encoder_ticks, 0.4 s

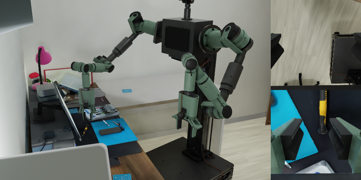R joints 145 -84 -99 -54 22 104 -28, 645 -246 80, 1 0 -100, 75 -66 1, 33. L joints 50 81 -88 -109 -32 142 -37, 497 448 229, 0 -1 -100, 0 -100 1, 75. Torso joints 688. Base. Camera 1367 1203 852, -57 -75 -34, -79 61 0
3694,1096,922,1433,2298,3227,1727,33,2622,2973,1046,810,1681,3665,1628,75,688,0,0,2048

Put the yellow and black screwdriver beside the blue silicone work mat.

3693,1099,929,1368,2303,3295,1746,45,2622,2973,1046,810,1681,3665,1628,75,688,0,0,2048
